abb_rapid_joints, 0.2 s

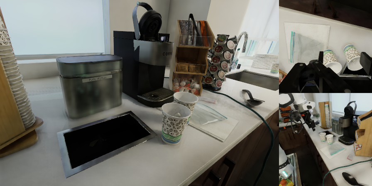R joints 4 -59 -9 -158 4 114 -16, 319 5 276, 23 18 -96, -23 96 13, 67. Camera 257 490 321, 73 -54 -41, -57 -82 5
MoveAbsJ [3.9,-58.9,-8.8,-157.8,3.6,114.0,-16.2], vmax, fine, tool0;
g_MoveTo 66.8;

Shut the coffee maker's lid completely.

MoveAbsJ [5.1,-53.8,-7.8,-153.9,4.7,118.6,-14.8], vmax, fine, tool0;
g_MoveTo 26.0;
